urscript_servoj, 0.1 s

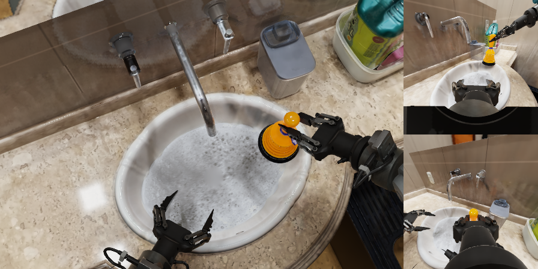R joints 72 -51 -113 128 35 -32 -32, 396 -293 197, 74 42 -53, 50 -87 0, 30. L joints 22 -40 67 -121 -48 9 -33, 330 -57 88, 57 -67 -48, -77 -64 0, 89. Camera 167 -7 1178, 26 -11 -96, -38 -92 0
servoj([1.2604, -0.8879, -1.9809, 2.2315, 0.6172, -0.5581, -0.5520]) # right
rq_move(170) # right
servoj([0.3834, -0.7032, 1.1751, -2.1093, -0.8433, 0.1531, -0.5707]) # left
rq_move(1) # left

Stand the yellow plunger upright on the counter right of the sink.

servoj([1.2186, -0.8695, -1.9183, 2.1986, 0.6649, -0.5404, -0.5574]) # right
rq_move(255) # right
rq_move(0) # left
